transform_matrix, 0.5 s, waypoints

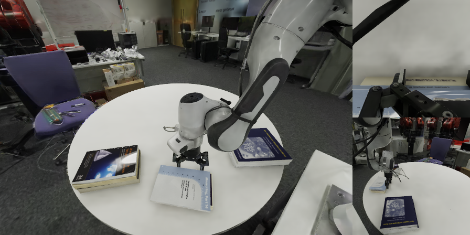R 475 201 16, -5 3 -100, -76 -65 2, 87. Camera 228 464 562, 63 -50 -60, -64 -77 -3
matrix: 0.646 -0.762 -0.049 0.475 -0.762 -0.647 0.030 0.201 -0.055 0.018 -0.998 0.016; gripper: 0.087

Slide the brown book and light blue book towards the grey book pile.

matrix: 0.647 -0.762 -0.030 0.477 -0.762 -0.647 0.022 0.212 -0.036 0.008 -0.999 0.023; gripper: 0.088
